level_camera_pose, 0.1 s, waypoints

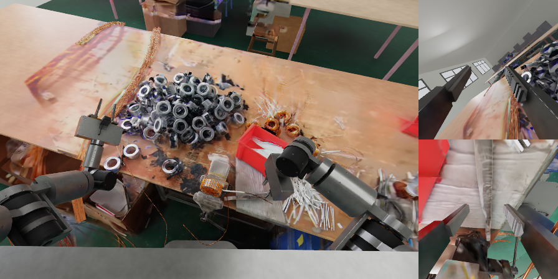R 253 736 316, -9 100 -1, 5 -1 -100, 48. L -379 558 584, 9 -36 93, 72 66 19, 46. Base. Camera 809, 3 80 60, 100 -4 0
R563684329491600499505499400048 L405639396509464593572566519046 B500500500

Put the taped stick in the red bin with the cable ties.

R561695328490600499506500400047 L405639396509464593573566518045
